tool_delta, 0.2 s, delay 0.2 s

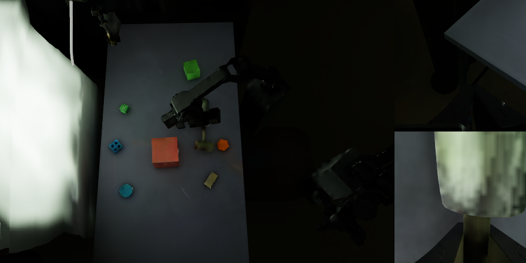R 31 1272 434, 37 93 -5, 93 -37 2, 10. L 383 1028 12, -57 65 -50, -65 1 76, 0. Camera 1297, 0 95 30, 100 0 0

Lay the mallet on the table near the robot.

R500500500500500500535 L500500500
